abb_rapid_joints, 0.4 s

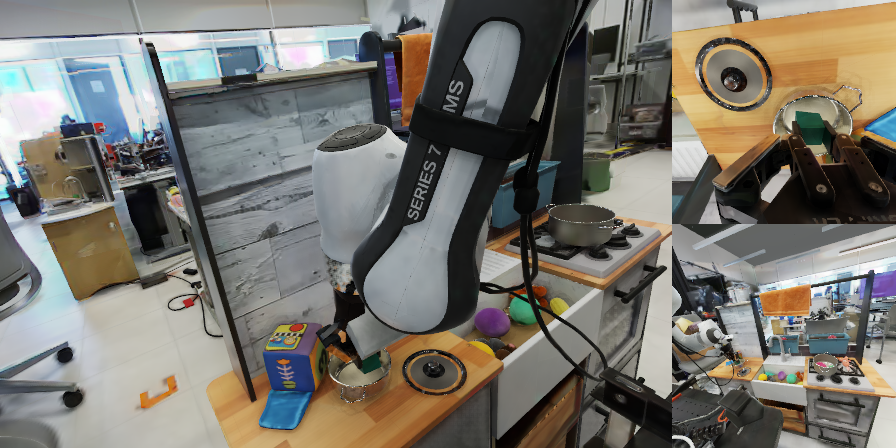R joints 31 58 -11 -100 -8 168 36, 631 228 169, 24 -8 -97, 3 100 -8, 29. Camera 245 434 538, 85 -41 -33, -48 -86 -14
MoveAbsJ [31.5,58.3,-11.0,-100.2,-8.2,168.1,35.6], vmax, fine, tool0;
g_MoveTo 29.2;

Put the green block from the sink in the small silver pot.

MoveAbsJ [31.7,63.4,-11.6,-95.7,-7.5,170.5,36.7], vmax, fine, tool0;
g_MoveTo 0.0;
